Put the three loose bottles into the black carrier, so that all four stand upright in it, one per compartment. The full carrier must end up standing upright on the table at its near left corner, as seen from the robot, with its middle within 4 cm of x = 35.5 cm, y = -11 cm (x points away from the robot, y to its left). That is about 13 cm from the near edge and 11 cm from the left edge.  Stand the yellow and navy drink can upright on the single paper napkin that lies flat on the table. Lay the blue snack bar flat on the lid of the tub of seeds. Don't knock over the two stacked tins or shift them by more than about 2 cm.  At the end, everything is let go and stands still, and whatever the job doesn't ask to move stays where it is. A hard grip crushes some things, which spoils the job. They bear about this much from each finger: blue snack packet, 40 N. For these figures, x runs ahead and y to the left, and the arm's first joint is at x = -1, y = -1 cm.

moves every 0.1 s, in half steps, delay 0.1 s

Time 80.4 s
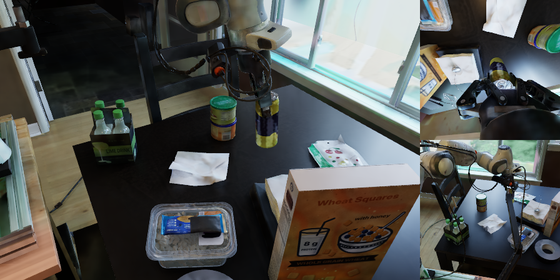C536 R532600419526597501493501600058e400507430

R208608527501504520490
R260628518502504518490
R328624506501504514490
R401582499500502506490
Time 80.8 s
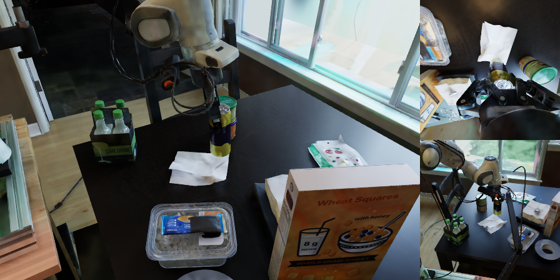C536 R502615423519598501493500600058e388494431

R445548501
R468524503
R476516503
R477506501
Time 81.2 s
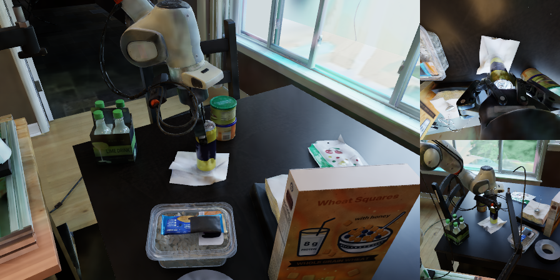C536 R496625423517599500494501600058e389495432

R476500500
R476496500
R476494500
R476494500
R476494500
R476494500
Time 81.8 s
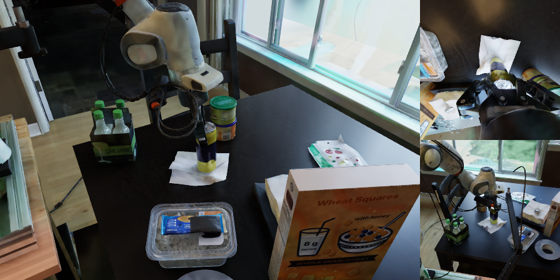C536 R496626422518598500494501600058e389495432

R477494501
R479494502
R485496502
R492496503
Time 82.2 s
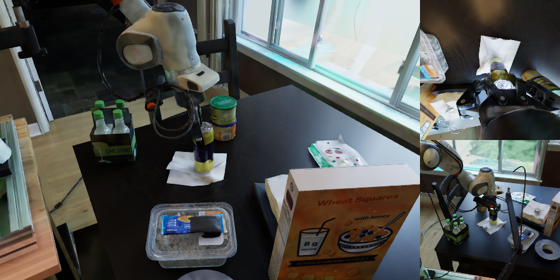C536 R493626422517599501494500600058e388494432

R500496503
R506496503
R507496501
R508496500
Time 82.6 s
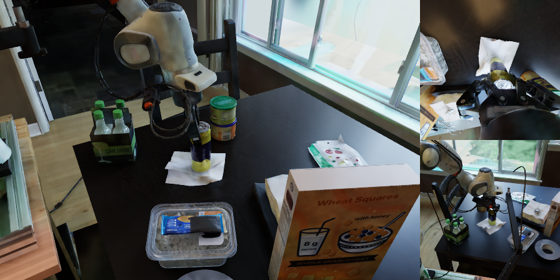C536 R492626423517599501494500600058e387493431

R507498498
R507498498
R507500498
R507500498
R506500500
R506500500
R503502500
hold
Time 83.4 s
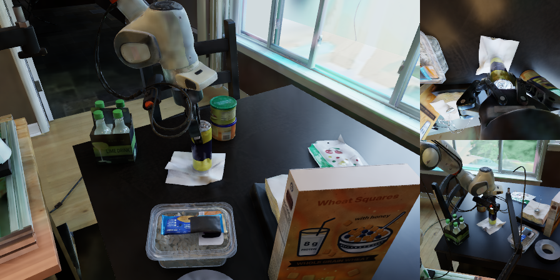C536 R493625423518598501494500600058e387493431

R501504499
R500504500
R500508500
R500512500
R501512499
R503510500
R503506500500502500528
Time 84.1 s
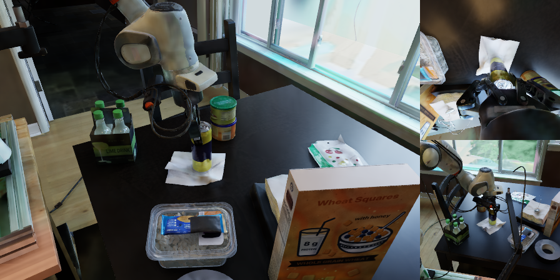C536 R492626423517599501494500600058e387493431

R504504501500502500528
R503502500500502500528
R500506500500502500521
R494488500500502500512
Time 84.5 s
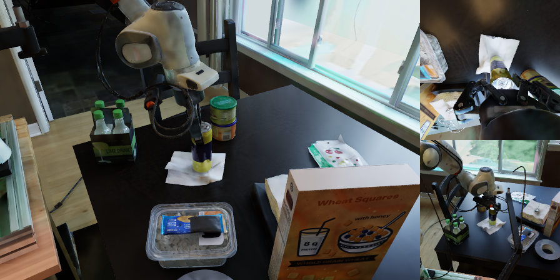C536 R493625423518598501494500600078e387494431

R493468499
R493428499
R492392500
R486366501
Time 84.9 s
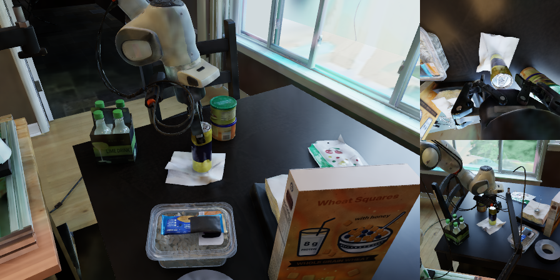C536 R495621422519598501495500600086e386492431

R480356504
R476380503
R473406500497500506500
R474448498497500506500
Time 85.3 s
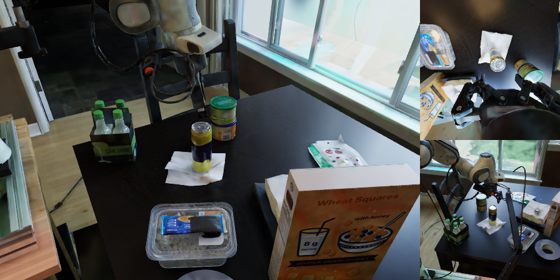C536 R496600423520598503494498600086e377486428

R477478498496500507500
R480496498495500506500
R481504497495500506500
R484502497495502506500
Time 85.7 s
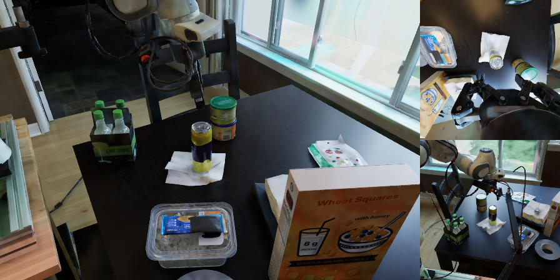C536 R495597423520598503494498600086e374484427

R484502497495502506500
R487502496
R490500499
R494498500
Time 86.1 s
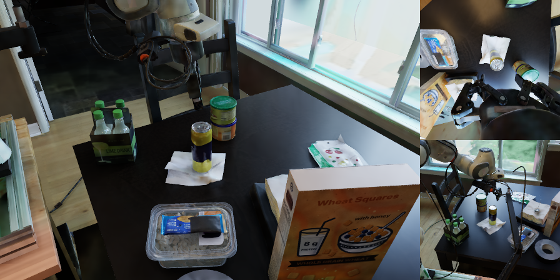C536 R493597423518598501495500600086e374484427

R496498499
hold
hold
hold
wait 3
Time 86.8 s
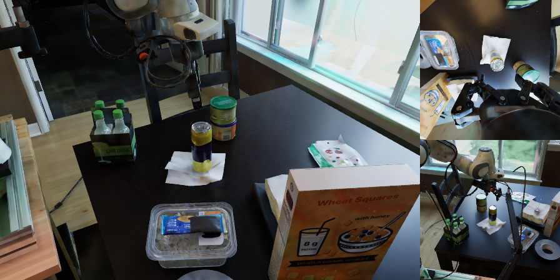C536 R493597422517599501495500600086e374484427

hold
hold
hold
hold
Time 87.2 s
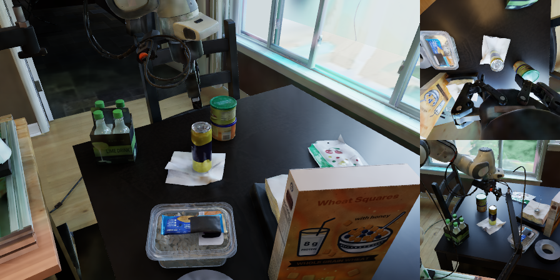C536 R493597422517599501495500600086e373484427

hold
hold
hold
hold
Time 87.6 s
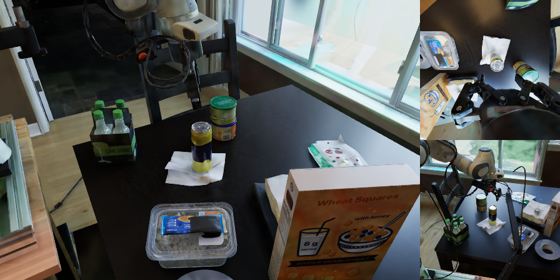C536 R493597422517599501495500600086e373484427

hold
hold
hold
hold
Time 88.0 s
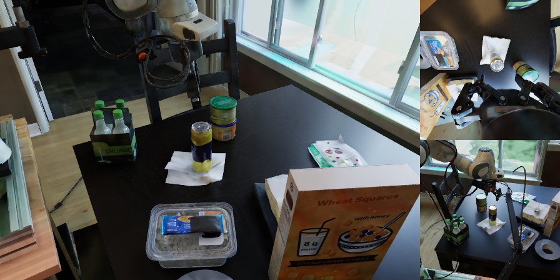C536 R493597422517599501495500600086e373484427

done
